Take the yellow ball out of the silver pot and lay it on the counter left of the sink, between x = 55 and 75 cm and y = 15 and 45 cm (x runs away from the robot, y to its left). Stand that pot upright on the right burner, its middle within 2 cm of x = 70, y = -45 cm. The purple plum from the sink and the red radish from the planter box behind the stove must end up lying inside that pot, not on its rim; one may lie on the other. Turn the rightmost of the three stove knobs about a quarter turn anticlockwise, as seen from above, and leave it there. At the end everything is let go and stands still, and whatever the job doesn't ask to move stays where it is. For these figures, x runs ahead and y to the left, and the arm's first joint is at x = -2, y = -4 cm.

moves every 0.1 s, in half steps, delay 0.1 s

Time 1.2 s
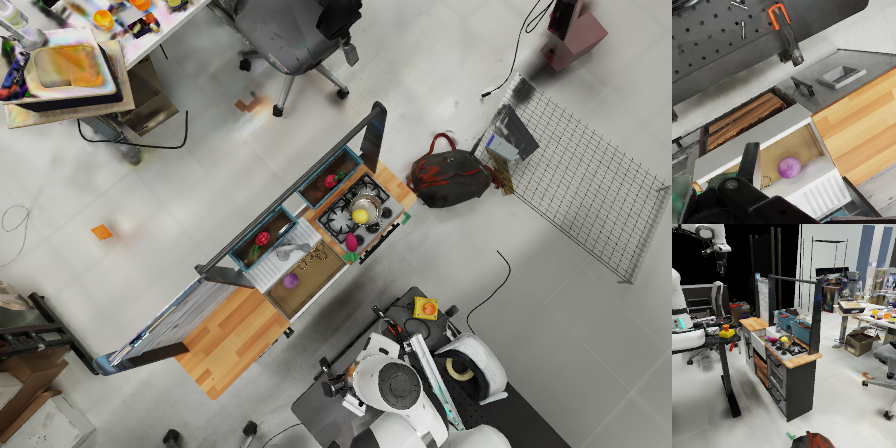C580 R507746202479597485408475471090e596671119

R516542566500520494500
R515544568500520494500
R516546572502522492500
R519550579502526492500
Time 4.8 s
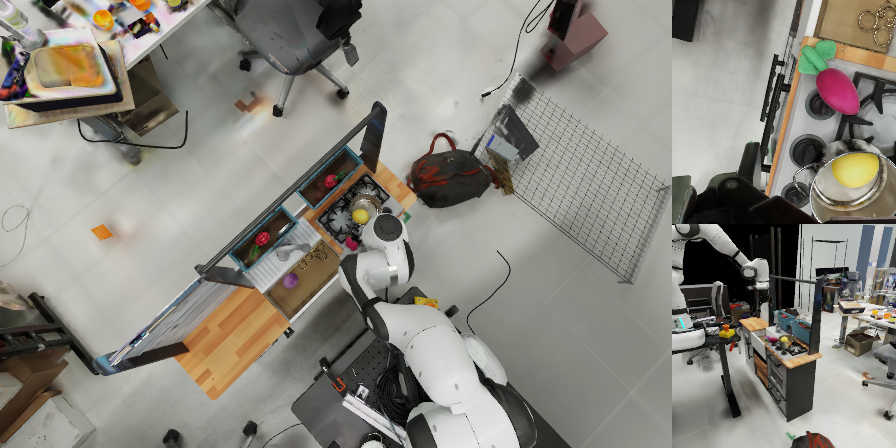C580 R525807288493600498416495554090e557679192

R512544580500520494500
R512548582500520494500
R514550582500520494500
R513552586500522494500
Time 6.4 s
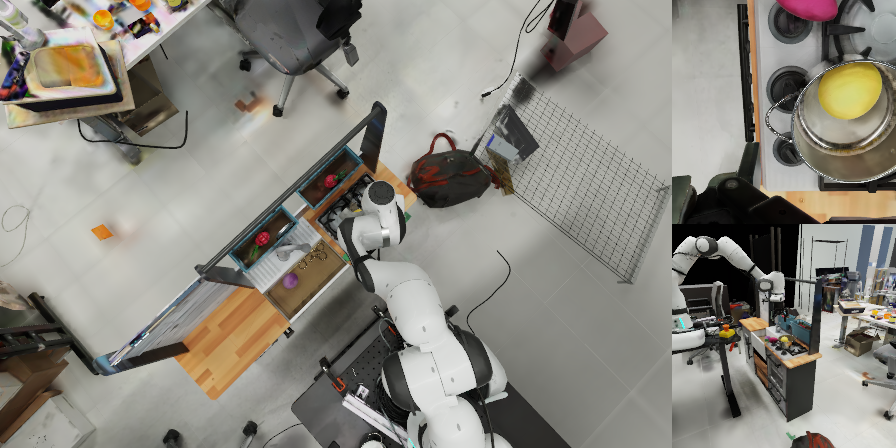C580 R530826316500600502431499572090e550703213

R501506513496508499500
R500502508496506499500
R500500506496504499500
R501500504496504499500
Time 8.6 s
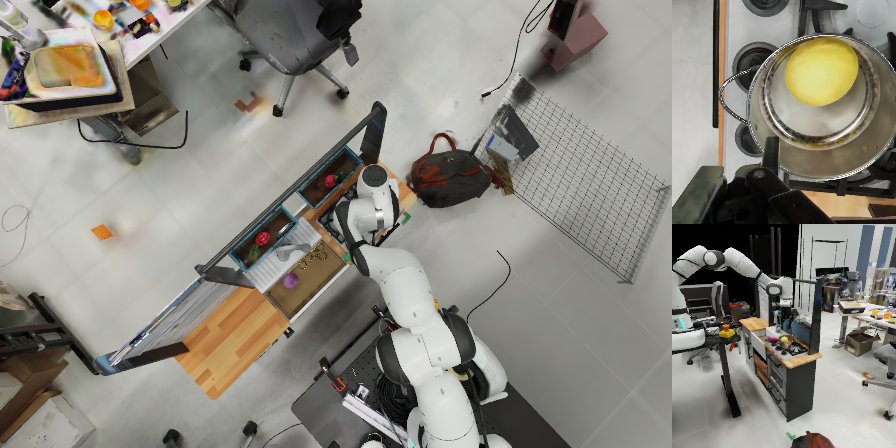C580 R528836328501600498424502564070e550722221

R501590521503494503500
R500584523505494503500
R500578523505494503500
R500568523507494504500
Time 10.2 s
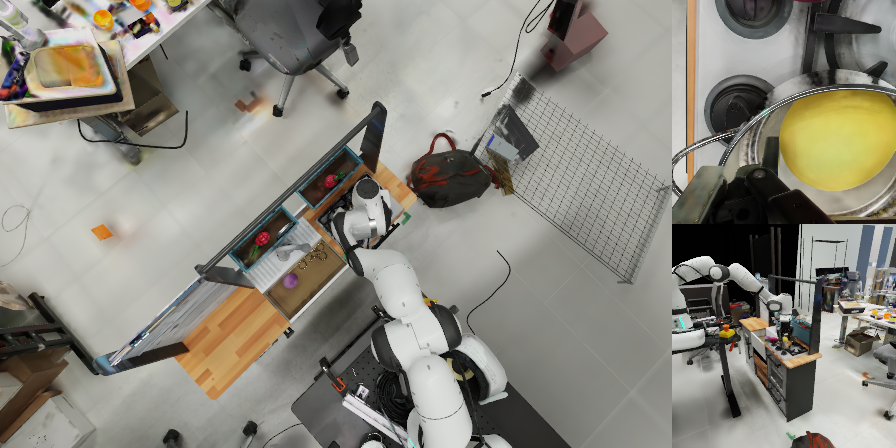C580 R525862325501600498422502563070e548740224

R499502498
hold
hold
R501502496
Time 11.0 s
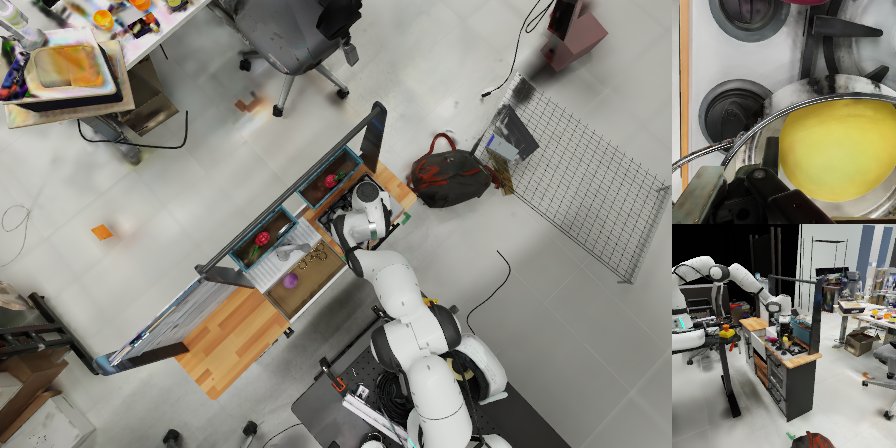C580 R525863325501600500422501563068e548740224

R502494499499498502460
R502496499500498500460
R504498499500498500460
R502500501500498500460
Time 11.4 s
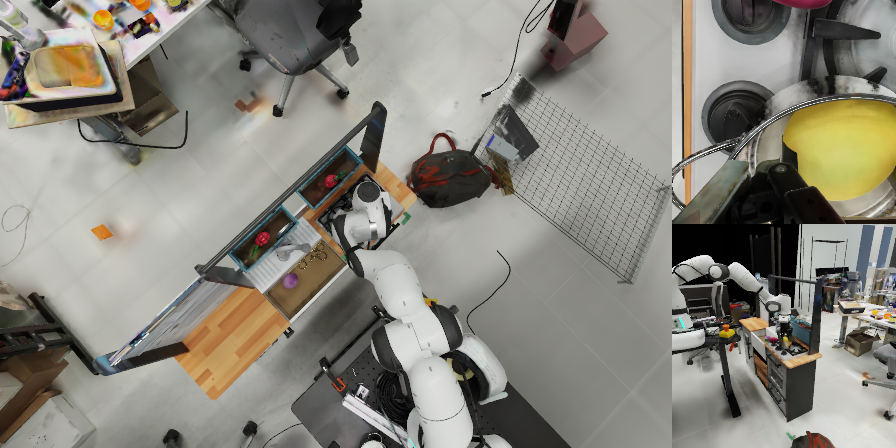C580 R525862325500600500422500563052e549738224

R502502501500498500460
hold
hold
hold
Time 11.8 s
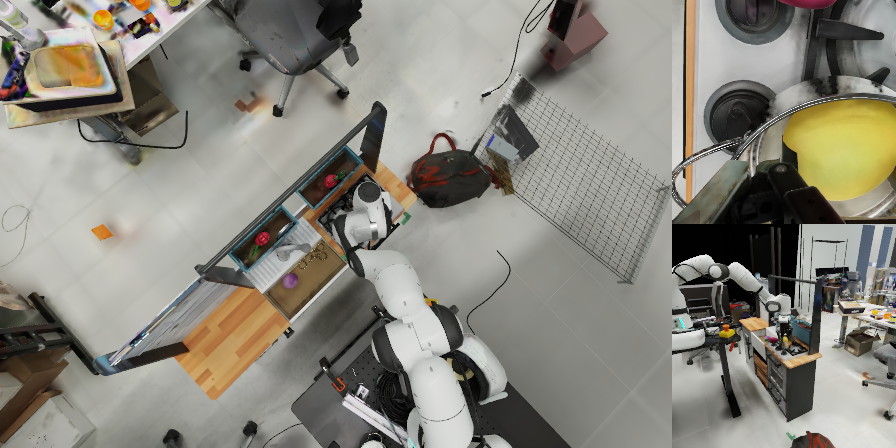C580 R525862325500600499422500562052e549738224

hold
R506464510
R512428518
R519384523
R525352523
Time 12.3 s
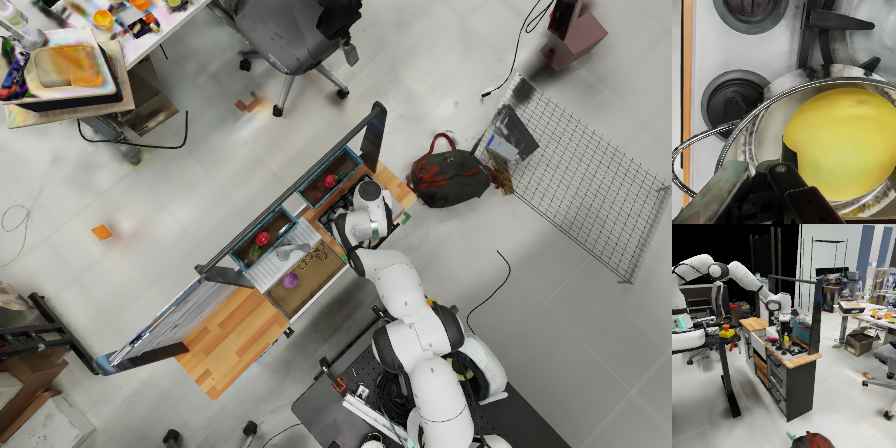C580 R526858327499600501421499562052e549735224

R514352493499486498490
R499364465501472496490
R477412430501458496490
R461452405503452497490
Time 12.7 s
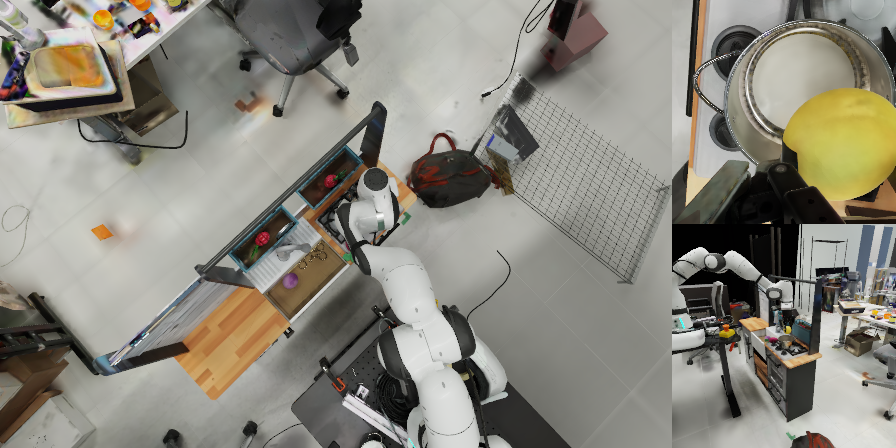C580 R526835329499600504415497553052e550721221

R452482397505448497490
R453498395507446496490
R458498398509446496490
R461494403511446497490
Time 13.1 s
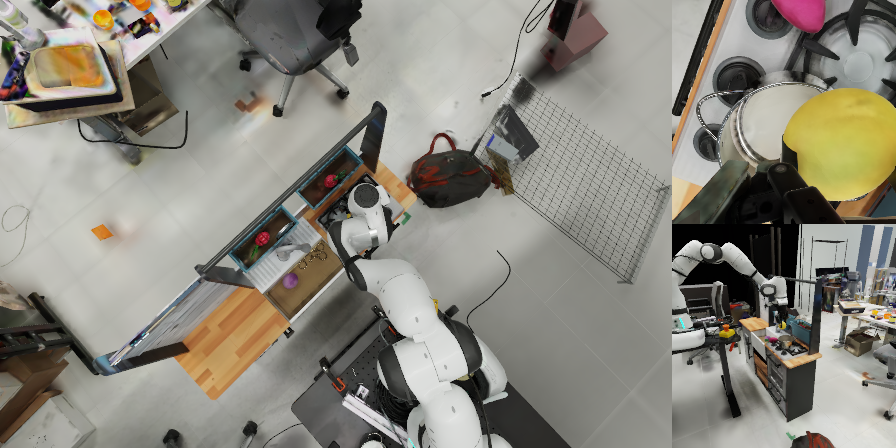C580 R518834318498600506405496531052e549709216

R462490408511446499490
R463486410511446499490
R465486412511446499490
R464486416511446497490
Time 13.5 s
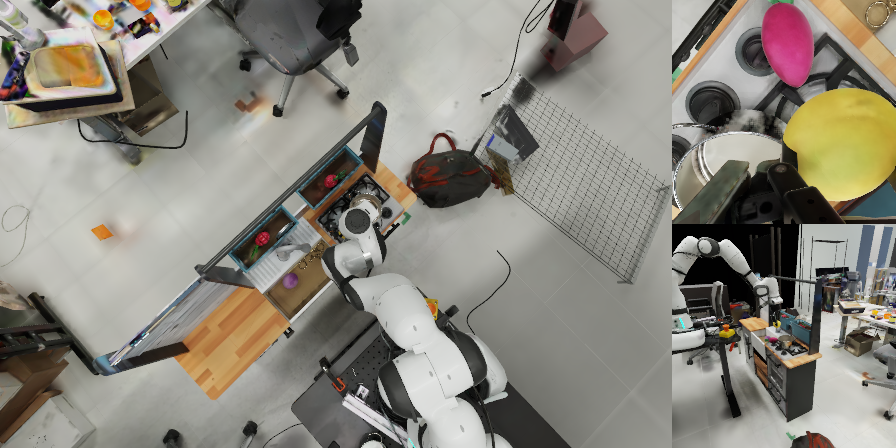C580 R510835305495599511400495502052e548701210

R462488416511446497490
R459488417511446497490
R474490442509464498490
R473490445507466498490
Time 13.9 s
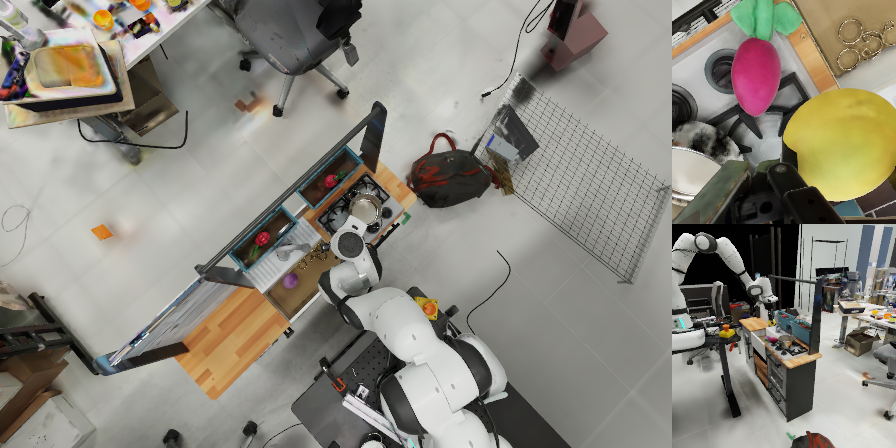C580 R501834291491599514404496471052e548695206

R468492446509466498490
R471492453509468498490
R460496446508470500490
R455498443506470500490
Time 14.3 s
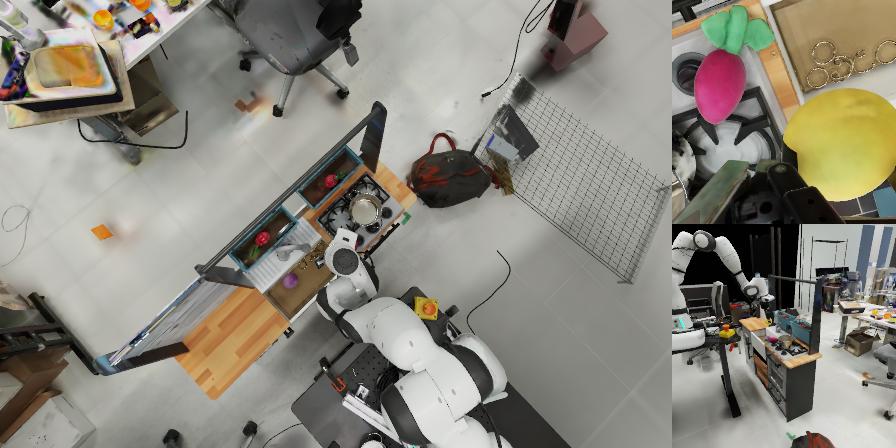C580 R496835284489598516410497456052e547693203

R450498439509470498490
R463496458507478498490
R461498459507482498490
R457500460507482498490
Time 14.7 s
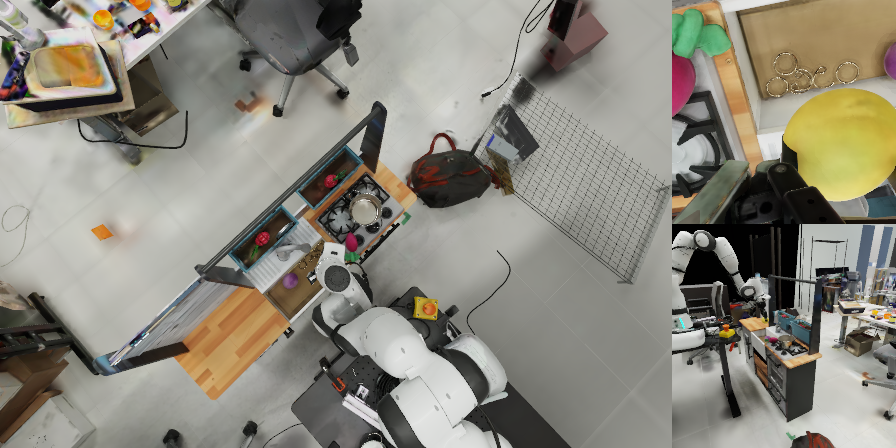C580 R488836274486598516418498443052e545691201

R448502453507482498490
R458502464506486500490
R453504465504490499490
R453506467505492497490
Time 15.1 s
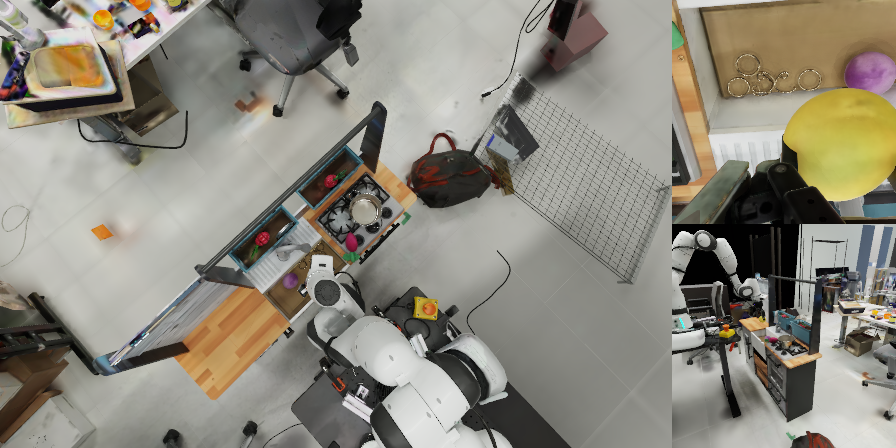C580 R480837265484597516425498434052e541691198

R443510465505494497490
R451510473507498498490
R445514473
R441520474504506499490
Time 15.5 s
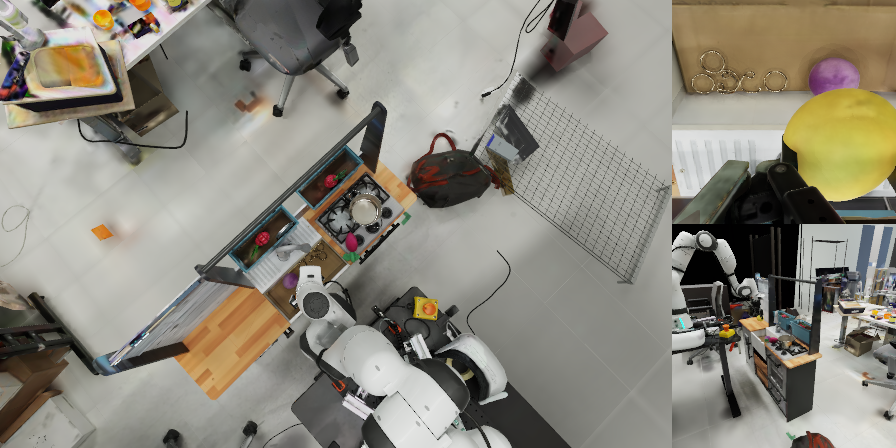C580 R472838256483597516429499429052e536691195

R433526472504506499490
R442524483504508499490
R436528485504508499490
R429528488504508499490
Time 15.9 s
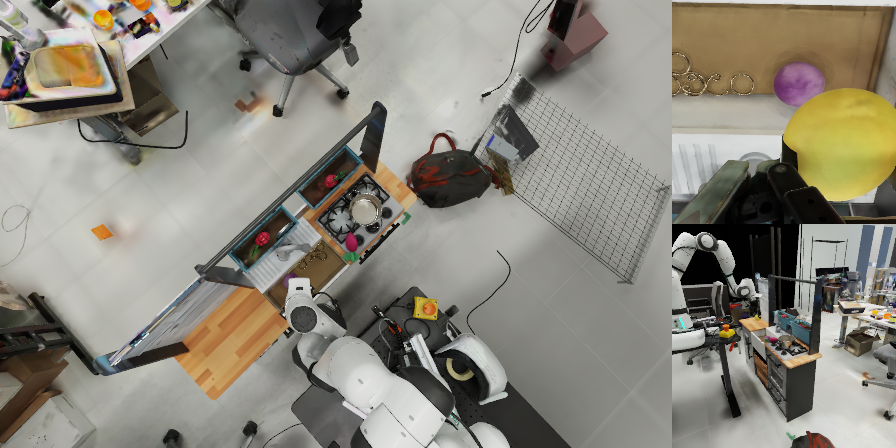C580 R464839248483597516430500428052e530692191

R420530483504508501490
R430528492504510501490
R426530489504510499490
R422530488504510499490
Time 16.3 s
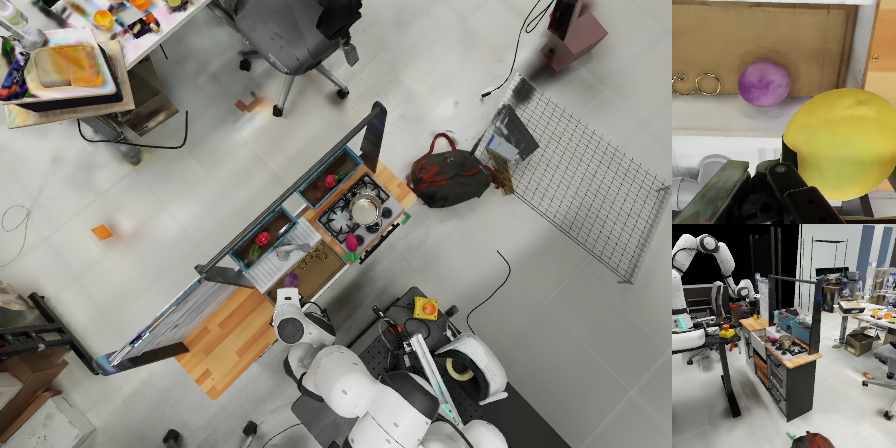C580 R455842241483597516431500428052e524694187

R416532482504510499490
R426530489502510499490
R425534487502510499490
R425538487502510499490
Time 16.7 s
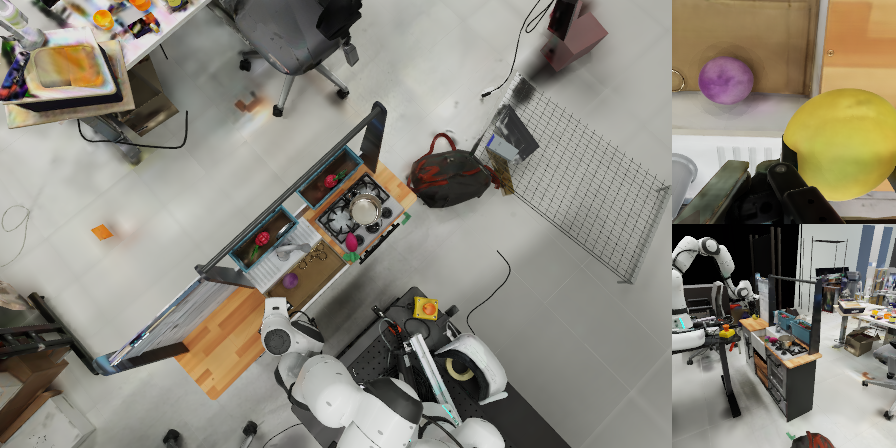C580 R445845234482597516431499428052e518698183

R418540483503510497490
R428538490503510497490
R428550492503510497490
R429562496503512497490
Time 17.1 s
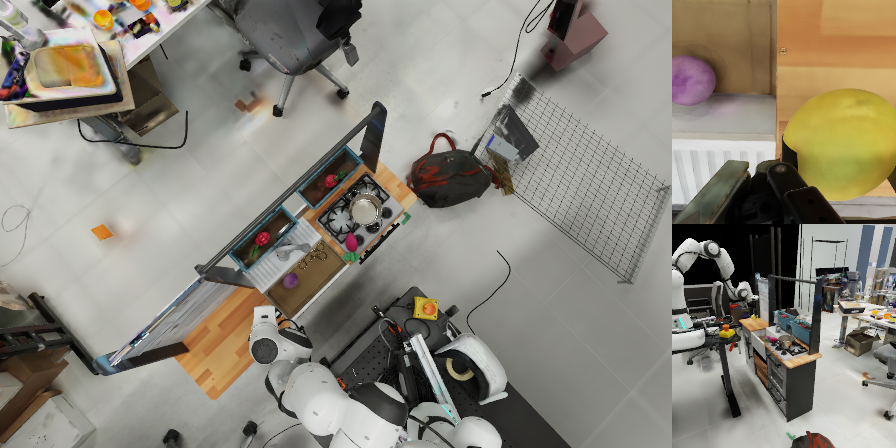C580 R436848227482597516431499428052e513703180

R428572498503512497490
R437568502502510499490
R446568509502510499490
R456566518504510499490
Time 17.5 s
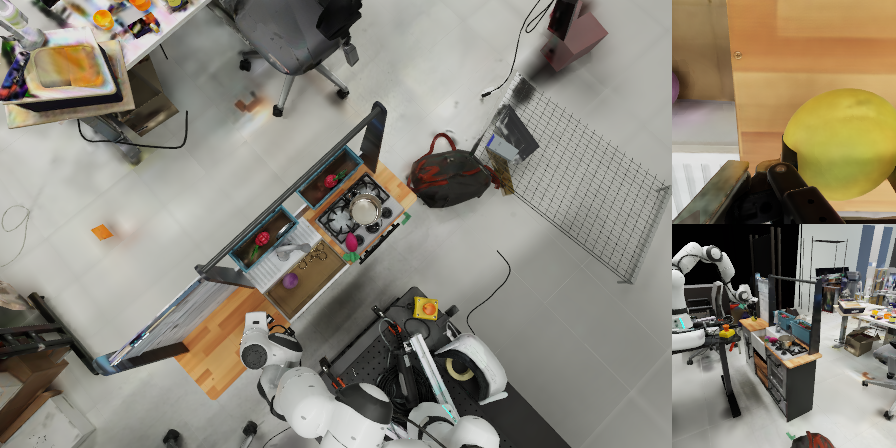C580 R429856223483597516431499428052e508710178

R461562523504510499490
R465556522504510499490
R467548523504510499490
R470542521504508499490
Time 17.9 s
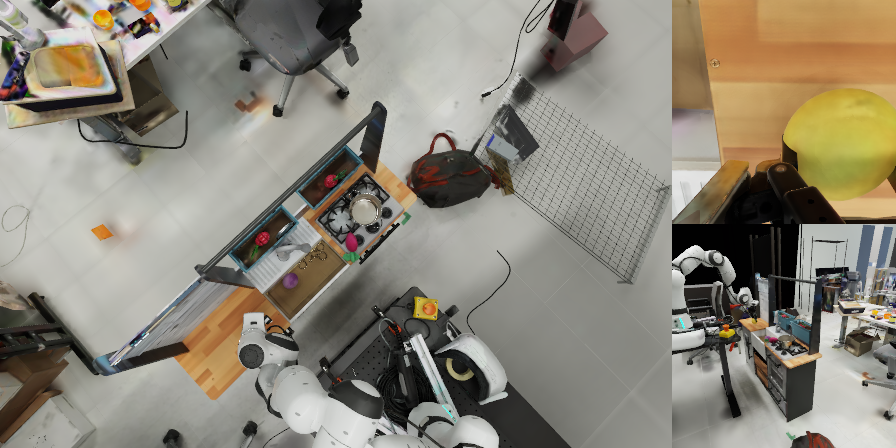C580 R426863222483597516430499428052e505716178

R470536519504508499490
R472532520504508499490
R475532518504510499490
R477532519504510499490
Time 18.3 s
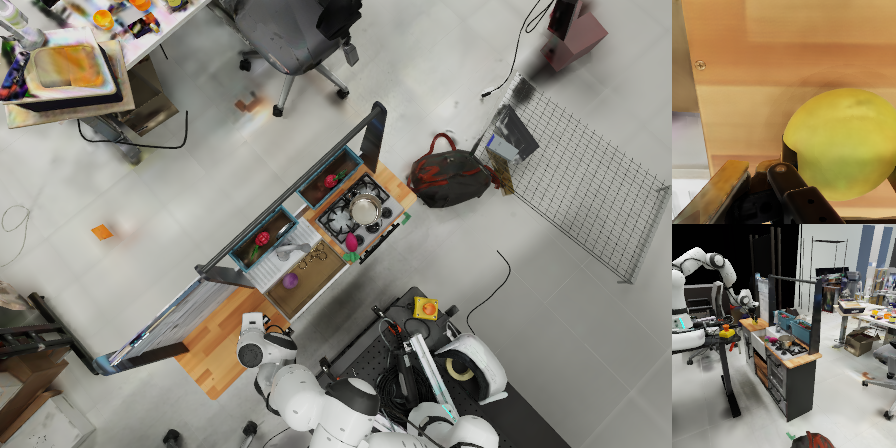C580 R424866222483597516430499428052e503720178

R478528519502510499490
R480524520502508499490
R482518520502508499490
R485516519503508497490
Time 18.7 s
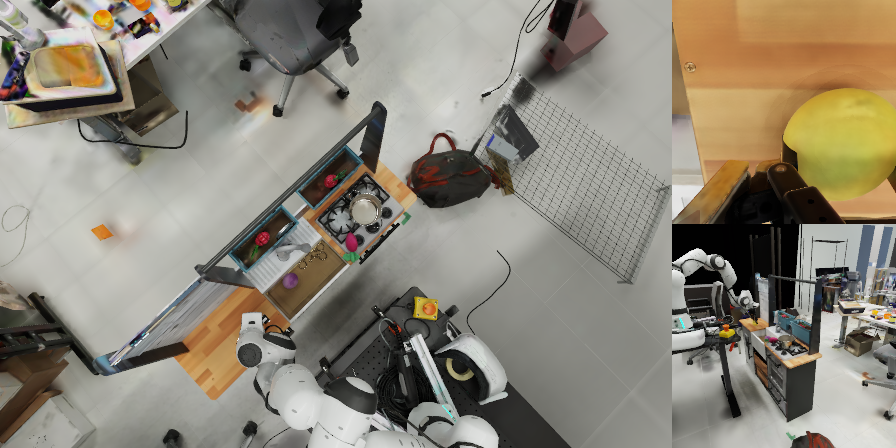C580 R423868222483597516430499428052e502723178

R487514517503508497490
R487514517503508497490
R486510515504508499490
R485506511
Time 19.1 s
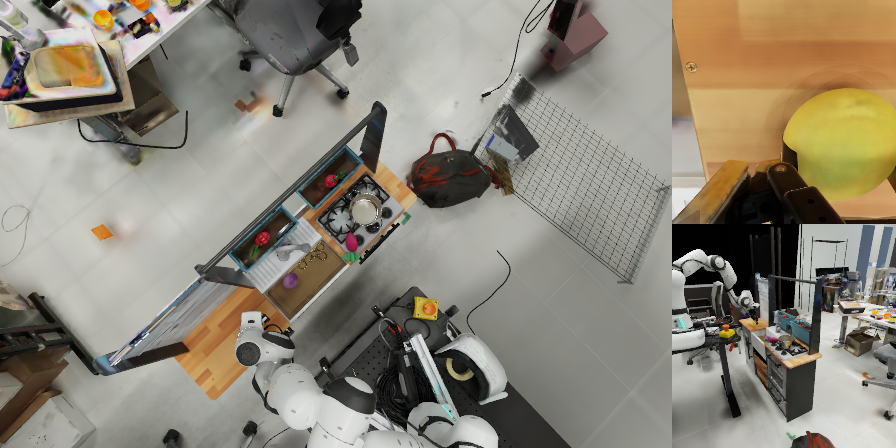C580 R423869223484597517429500430052e502724178

R488502505
R495500503
R499498504
R503496503
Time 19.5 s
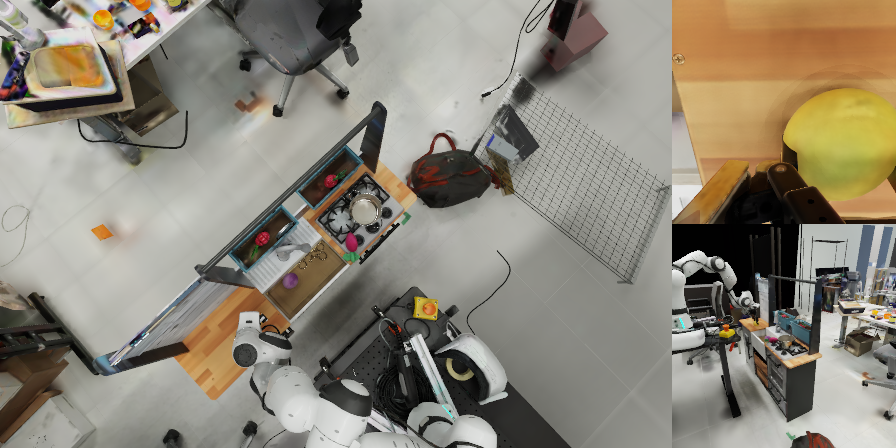C580 R420870224484597518427501431052e500726176

R503498503
R504498499
R502498499
R503498497
R503498497
R503498497
R503498497
R503498497
R502498499
R503498497
R503498497
R503498497
R502498499
R502498499
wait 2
R502496501
R502496501500498500534
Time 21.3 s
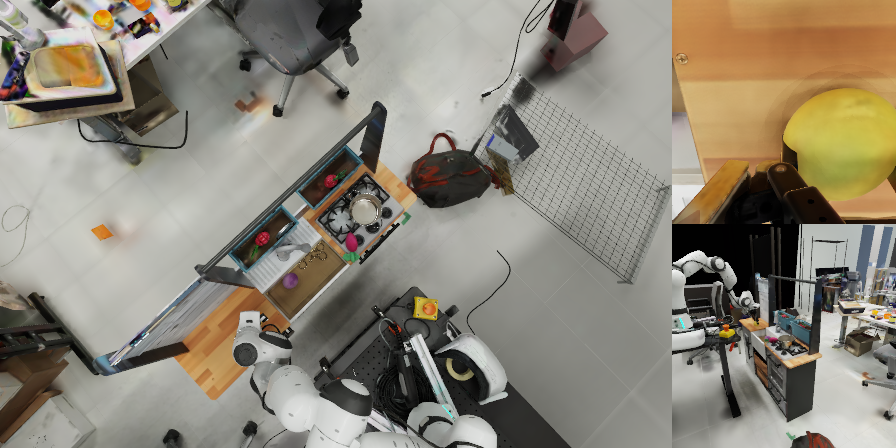C580 R421871225484597518427501432052e500726177

R500496500500498500534
R500496500500498500534
R500498500500498500526
R502500501500498500517
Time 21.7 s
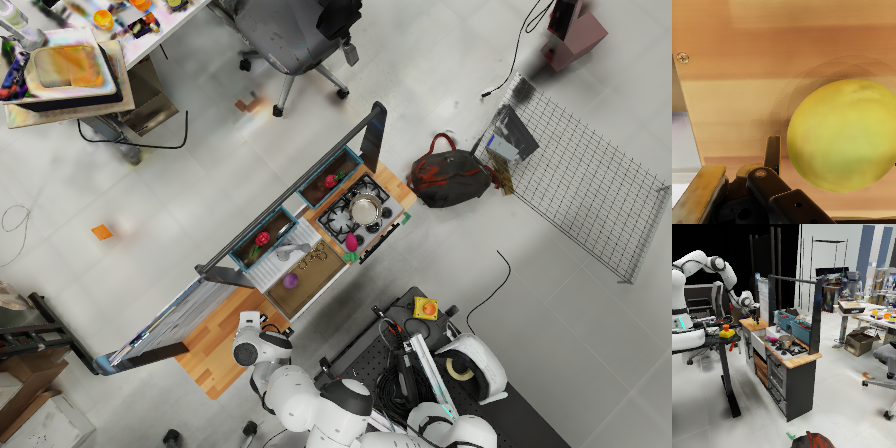C580 R421870224484597518427501432073e501726177

R502502501500498500508
hold
hold
hold
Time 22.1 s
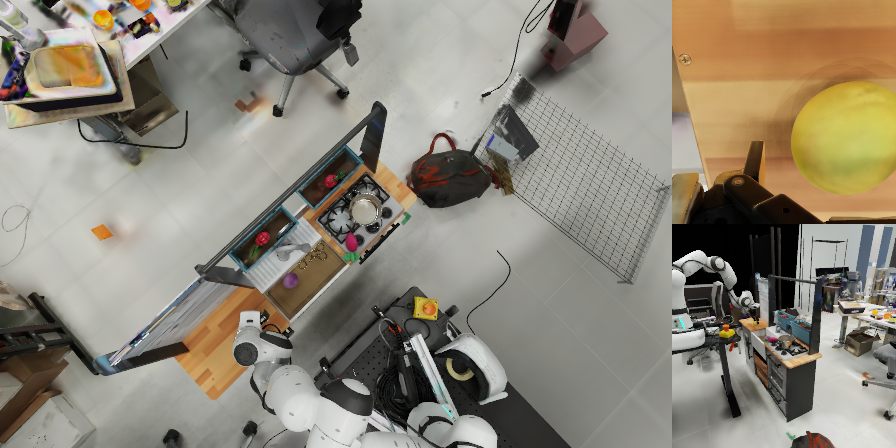C580 R421870224484597518427501431086e501726177

hold
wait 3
R503464495
R509430488
R533396498
